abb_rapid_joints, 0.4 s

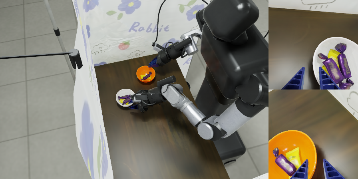R joints 44 -21 5 -130 4 26 -45, 240 -339 63, 78 -17 -60, -37 -90 -23, 25. L joints -35 8 -57 -89 -18 63 13, 433 -89 70, 76 -24 -60, -12 -96 23, 24. Camera 574 544 1282, -13 -51 -85, -97 26 0
T_ROB_R: MoveAbsJ [44.4,-20.8,4.6,-130.3,4.3,26.4,-44.6], vmax, fine, tool0;
T_ROB_R: g_MoveTo 24.9;
T_ROB_L: MoveAbsJ [-35.0,8.2,-57.3,-88.8,-18.0,63.4,12.6], vmax, fine, tool0;
T_ROB_L: g_MoveTo 24.4;

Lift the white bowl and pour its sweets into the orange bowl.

T_ROB_R: MoveAbsJ [40.6,-20.9,4.4,-126.9,3.9,26.8,-44.5], vmax, fine, tool0;
T_ROB_R: g_MoveTo 23.7;
T_ROB_L: MoveAbsJ [-38.9,8.1,-59.2,-83.0,-16.4,60.4,8.7], vmax, fine, tool0;
T_ROB_L: g_MoveTo 23.7;
